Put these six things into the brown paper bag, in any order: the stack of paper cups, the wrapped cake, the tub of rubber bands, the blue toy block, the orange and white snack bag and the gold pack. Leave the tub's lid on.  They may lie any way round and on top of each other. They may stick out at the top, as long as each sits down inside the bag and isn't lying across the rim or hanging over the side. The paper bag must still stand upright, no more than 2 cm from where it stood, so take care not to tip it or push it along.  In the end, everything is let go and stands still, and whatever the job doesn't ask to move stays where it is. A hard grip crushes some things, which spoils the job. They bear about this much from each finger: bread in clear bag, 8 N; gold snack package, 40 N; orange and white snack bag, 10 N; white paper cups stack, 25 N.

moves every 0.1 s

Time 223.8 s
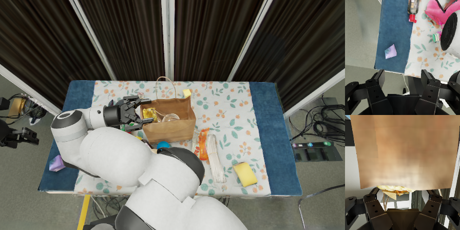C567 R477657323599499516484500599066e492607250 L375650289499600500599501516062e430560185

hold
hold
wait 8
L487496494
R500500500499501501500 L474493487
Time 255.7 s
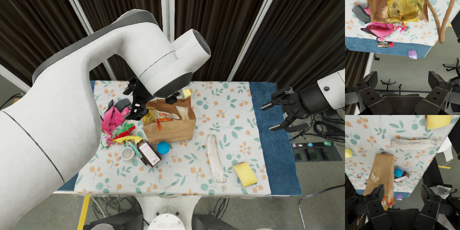C567 R573644309436576490516500401063e609584196 L454641319432573489516501401085e435562231

L479499494500501498500
L475500493
L463497492500500497500
L473497493
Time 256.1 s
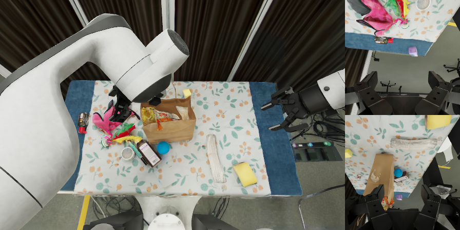C567 R573644309436576490516500401063e609584196 L443640317434574490516500401085e434559222

L483500495500500498500
L485501495
L482499496500500498500
L485499496
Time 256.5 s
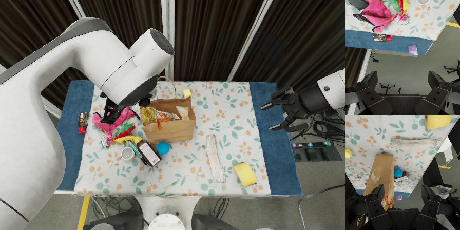C567 R573644309436576490516500401063e609584196 L436639316435576489516500401085e433558217

L490500496
L491501497
L492500498
L492499498500501499500
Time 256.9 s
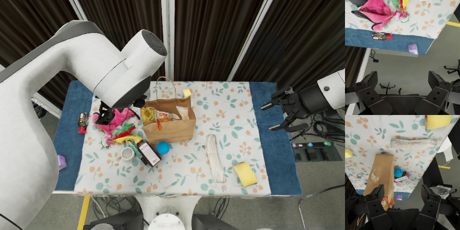C567 R573644309436576490516500401063e609584196 L433639315436576489516500401085e433558214

L493500498
L492500497
L495501498
L498500499
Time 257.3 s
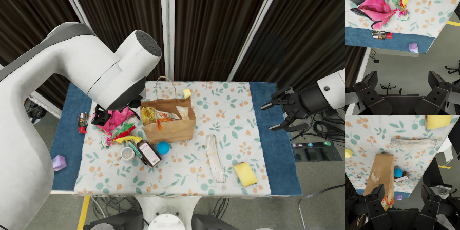C567 R573644309436576490516500401063e609584196 L431639314436576490516500401085e433558212

hold
hold
hold
hold
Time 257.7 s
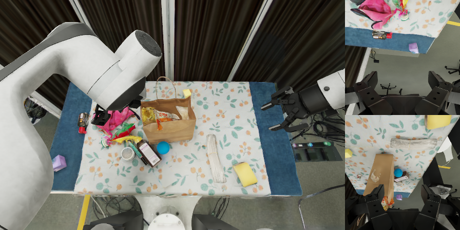C567 R573644309436576490516500401063e609584196 L431639314436576490515500401085e433558212

hold
hold
hold
hold
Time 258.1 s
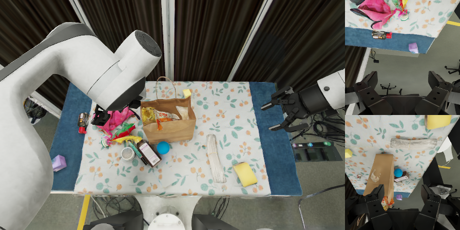C567 R573644309436576490516500401063e609584196 L430639314436576490515500401085e433558212

hold
hold
hold
hold
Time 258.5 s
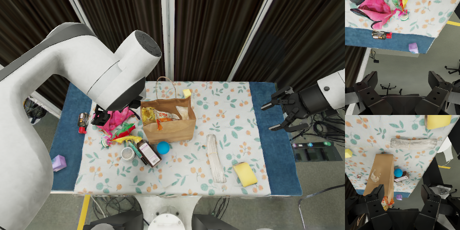C567 R573644309436576490516500401063e609584196 L430639314436576490515500401085e433558212

done
